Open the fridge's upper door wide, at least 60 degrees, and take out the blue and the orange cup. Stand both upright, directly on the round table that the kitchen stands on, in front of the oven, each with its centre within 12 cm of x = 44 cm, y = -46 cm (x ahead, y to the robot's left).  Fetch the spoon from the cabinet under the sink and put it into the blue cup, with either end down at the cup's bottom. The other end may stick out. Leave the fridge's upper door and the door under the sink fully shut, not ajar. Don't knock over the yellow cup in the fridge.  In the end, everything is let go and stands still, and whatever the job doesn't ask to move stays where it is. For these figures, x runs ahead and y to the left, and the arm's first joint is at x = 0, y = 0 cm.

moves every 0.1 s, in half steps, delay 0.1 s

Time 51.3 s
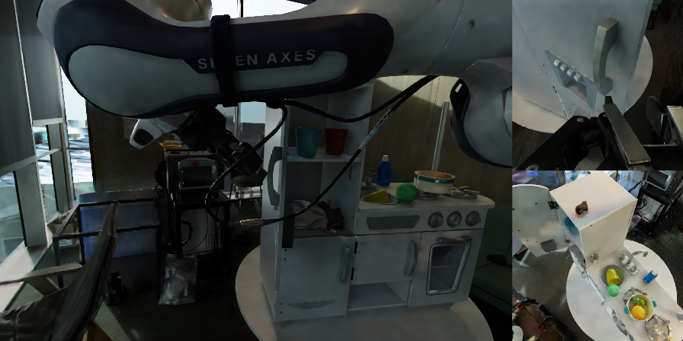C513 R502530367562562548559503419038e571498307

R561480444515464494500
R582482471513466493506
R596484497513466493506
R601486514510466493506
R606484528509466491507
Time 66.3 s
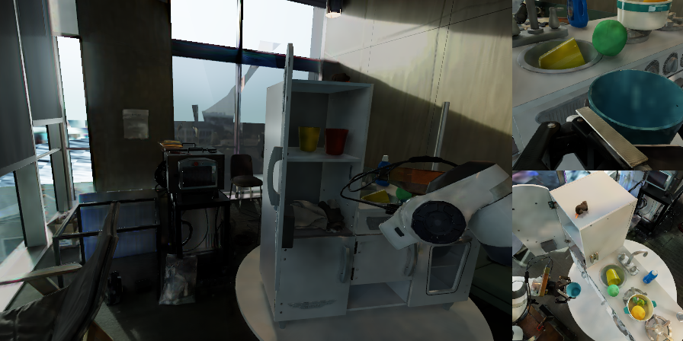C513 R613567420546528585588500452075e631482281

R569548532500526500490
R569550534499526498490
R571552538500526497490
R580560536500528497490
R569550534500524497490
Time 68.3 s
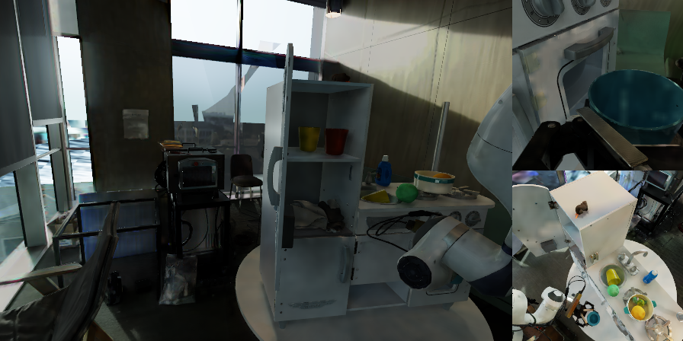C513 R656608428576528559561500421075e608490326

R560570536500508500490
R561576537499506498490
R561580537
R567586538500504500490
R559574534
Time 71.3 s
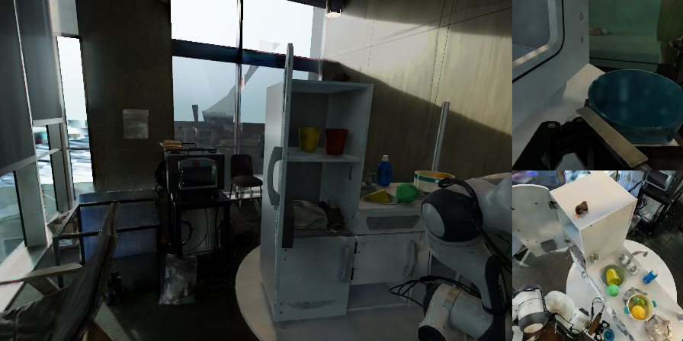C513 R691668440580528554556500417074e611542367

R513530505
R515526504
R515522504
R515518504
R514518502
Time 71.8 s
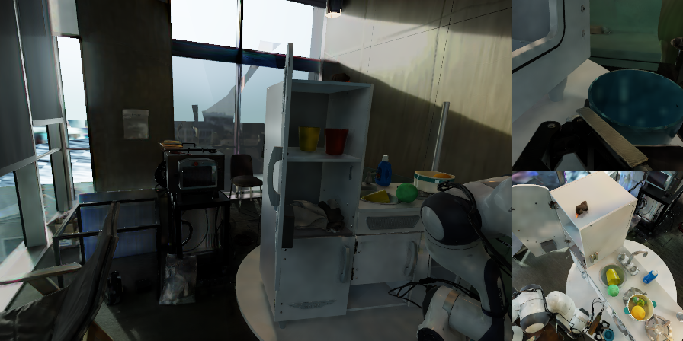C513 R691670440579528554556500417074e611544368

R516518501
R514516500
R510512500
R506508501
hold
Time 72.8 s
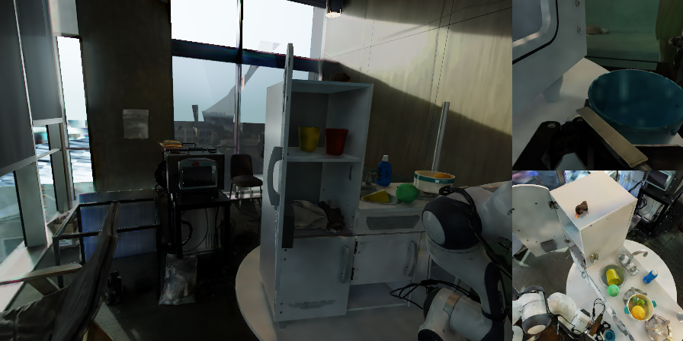C513 R693672441580528553555501416074e613546369

R498500497
R498500497
R498500497
R498500497
R498500497500500500515
R498500497500500500515
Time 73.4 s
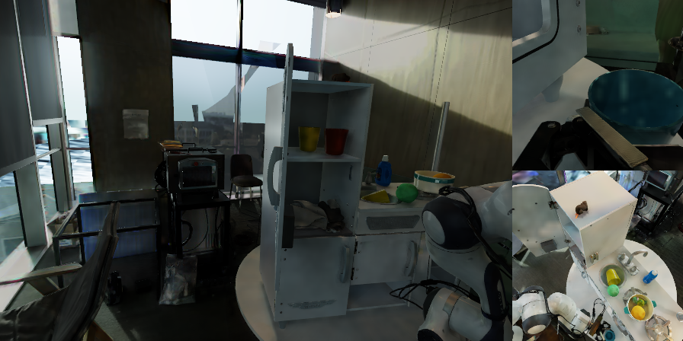C513 R693672441580528553555500416074e613546369

R498500497500500500515
R499498498500500500509
R503494500
R504490502
R504490502
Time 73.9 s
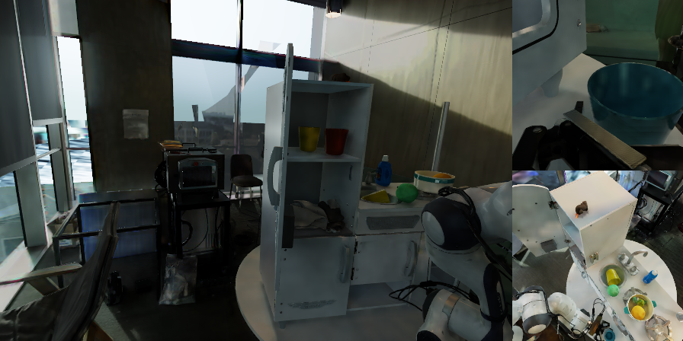C513 R692673440580528553555500416089e613547369

R504490502
R502490503
R501492502
R500492503
R475486486
R451478469
R450478467
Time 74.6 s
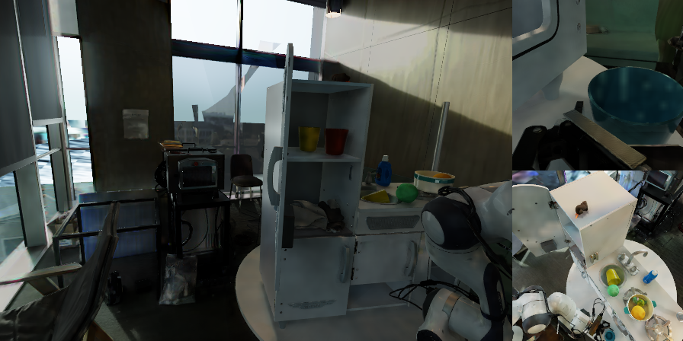C513 R692672440580528553555500416089e612546368

R426456452
R410436439
R398404440503498500500
R394378445503494500500
R397358456503492500500
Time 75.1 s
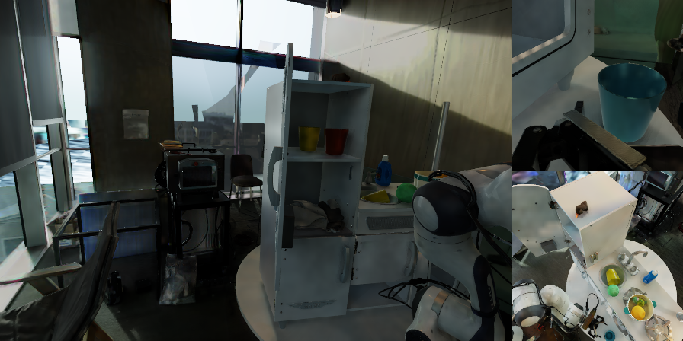C513 R677664433580528554556499417089e604535364

R405348460501490502500
R412344462501490502500
R416344464500490500500
R417344463500490500500
R416344464499490498500
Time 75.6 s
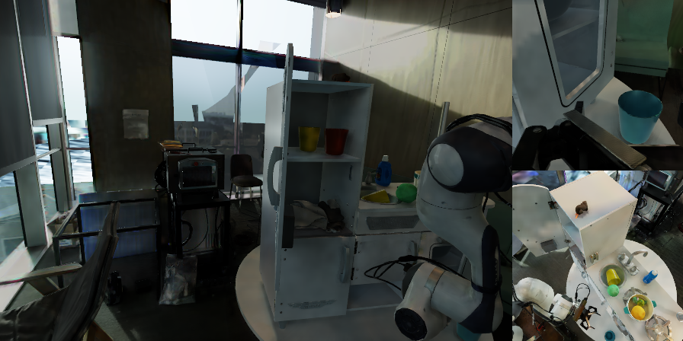C513 R659640430575528560562501421089e599512350

R415344467499490498500
R415344467499490498500
R415344470499488498500
R415344470502488499500
R415342470502488499500
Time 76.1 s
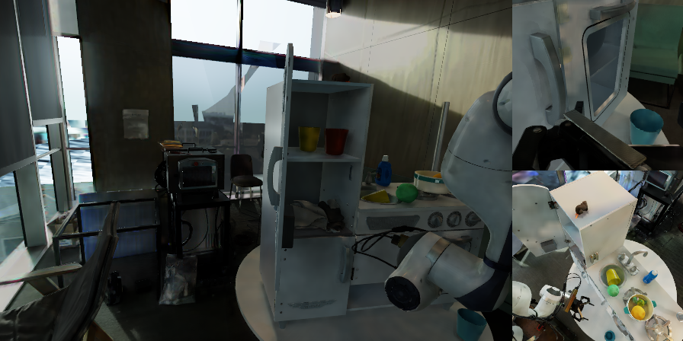C513 R642615426571529565567500426089e603493328

R415342470502488499500
R415344470500488497500
R416344472502488496500
R417344476502488496500
R416346479503488498500
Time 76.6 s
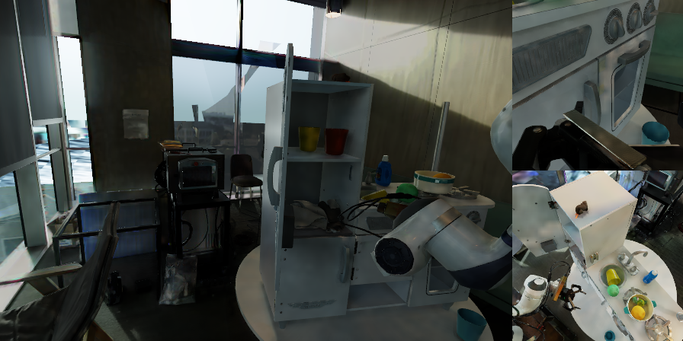C513 R624589423565529570573500432089e614482305

R415348484503488498500
R415350487503488498500
R412352494502488496500
R411354502502488496500
R406354516502488496500
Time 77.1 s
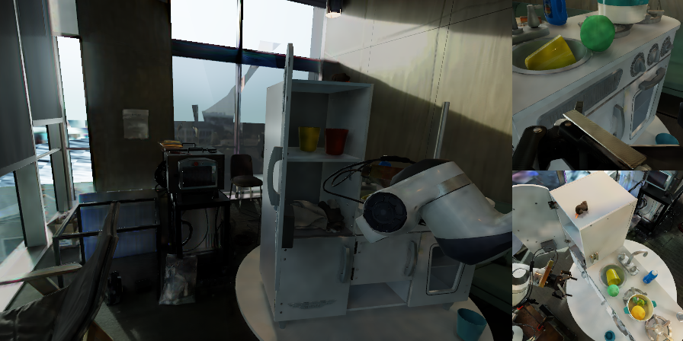C513 R606564420558529576579501439089e623481288

R403358525502488496500
R400364539500488497500
R396372550500486497500
R405394560500488497500
R414418566500488497500
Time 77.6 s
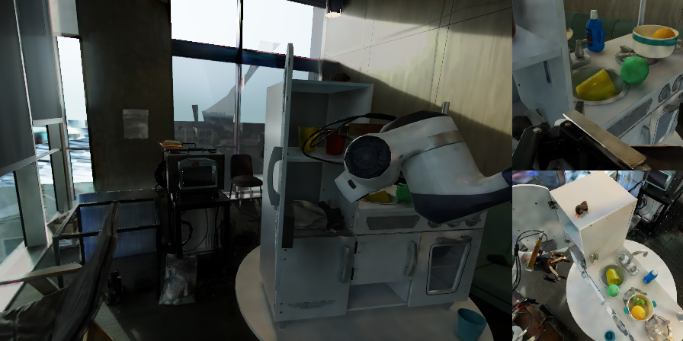C513 R588540424551528582585501447089e626481284

R417440574499490498500
R434462566499492498500
R434466572499492498500
R430466577499490498500
R424462583499490498500
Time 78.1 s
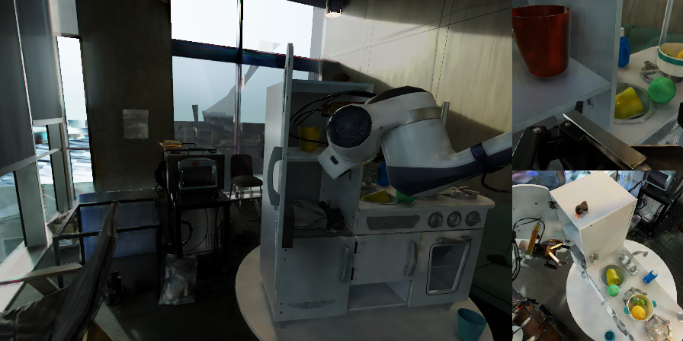C513 R577530431545528585588500453089e622481288

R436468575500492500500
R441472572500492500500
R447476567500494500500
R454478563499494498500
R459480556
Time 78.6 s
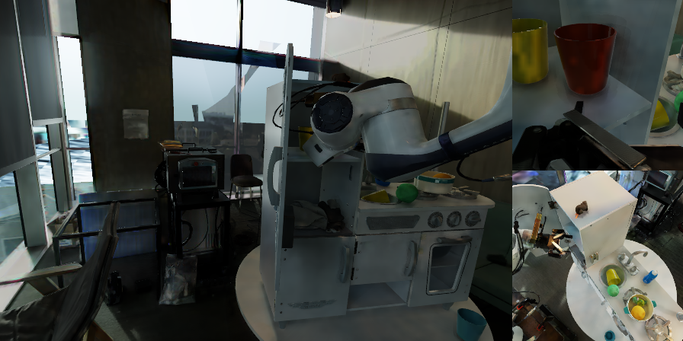C513 R567524440540527587591501458089e616481294

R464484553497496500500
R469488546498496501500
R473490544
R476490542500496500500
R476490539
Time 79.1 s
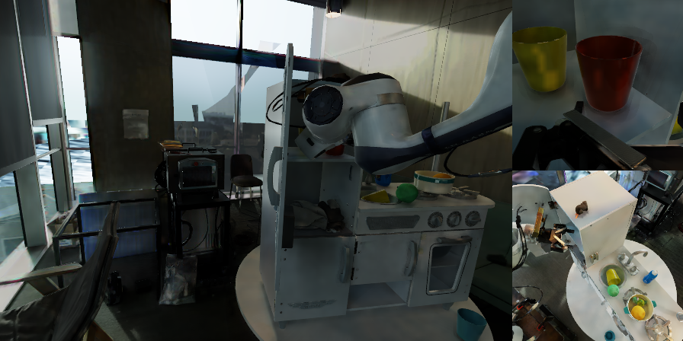C513 R562522444538528588592501460089e613481298

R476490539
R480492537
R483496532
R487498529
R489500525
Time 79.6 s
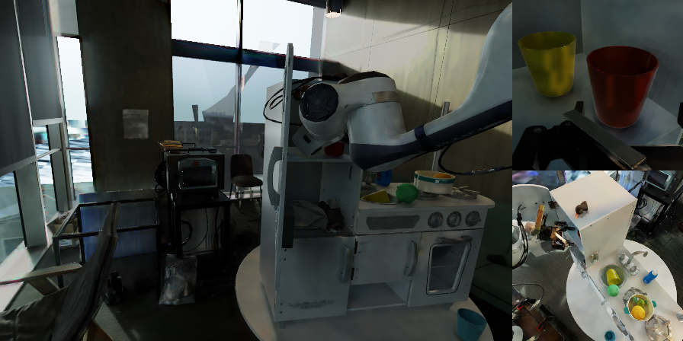C513 R561520447538527589592501461089e611481300

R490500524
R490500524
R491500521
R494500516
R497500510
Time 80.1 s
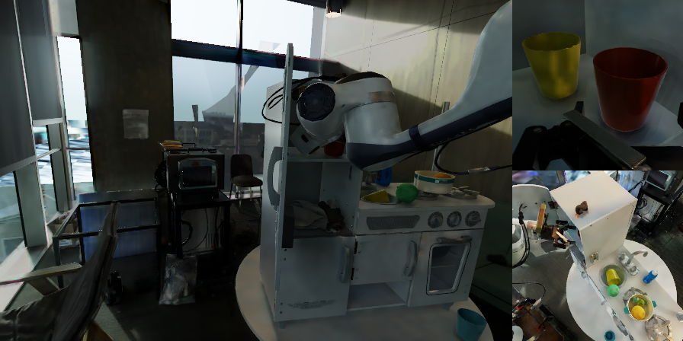C513 R559520449537528589592500461089e610482301

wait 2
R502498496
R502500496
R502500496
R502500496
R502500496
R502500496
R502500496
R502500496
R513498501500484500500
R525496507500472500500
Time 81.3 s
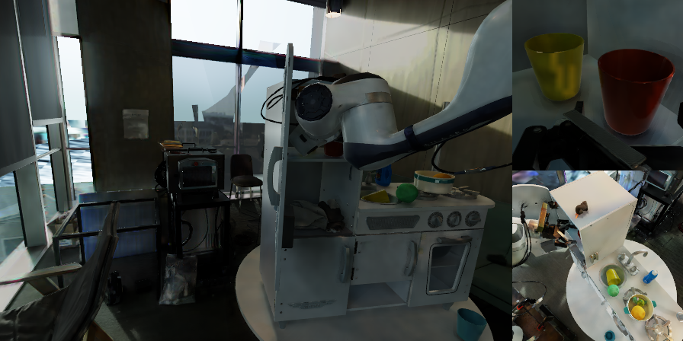C513 R559520450537528589592500462089e609482302

R537496520502474499500
R542496524502482496500
R530500525502488496500
R512502516502492496500
R502504516502496496500
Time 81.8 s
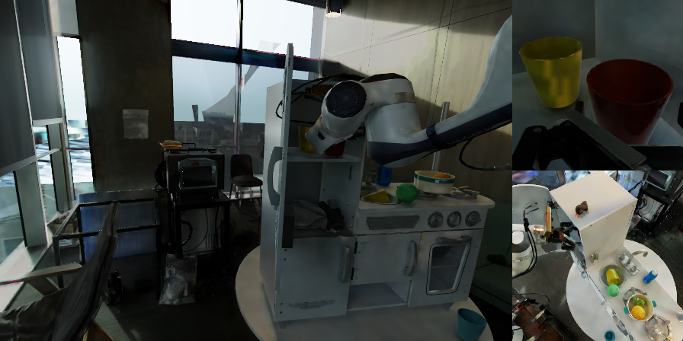C513 R564520455525529592596501473089e613481301

R501504519
R499504523
R501504529
R502502533
R501500536504498495500
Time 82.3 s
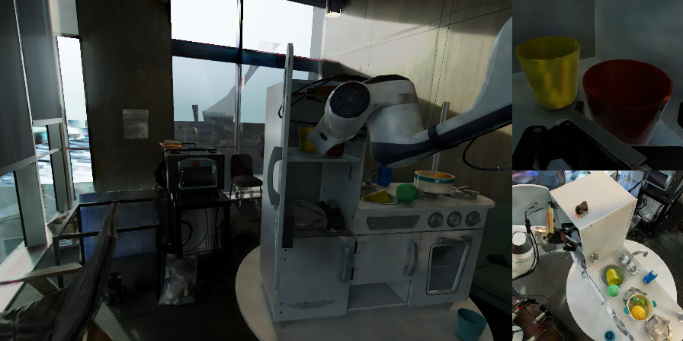C513 R565520457525530592596501474089e613482301

R499500533504498495500
R495498528504498495500
R493498522504498495500
R494498519504498495500
R494498516
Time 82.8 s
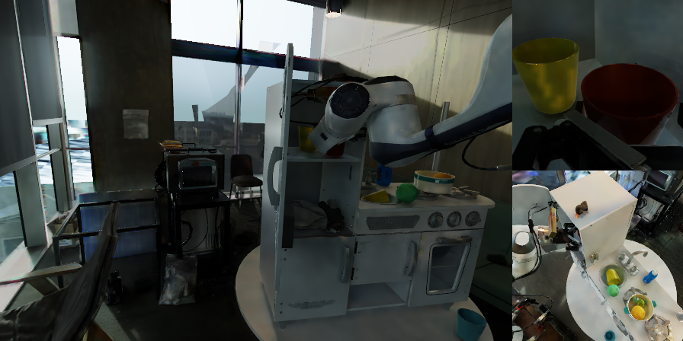C513 R566521459525530592597501474089e612482303

R494498516
R495500513
R495500511
R496500505
hold
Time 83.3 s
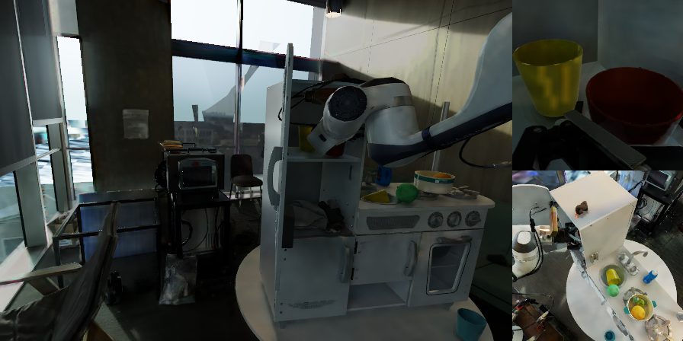C513 R565521461525528593597499475089e611482305

hold
hold
hold
hold
hold
hold
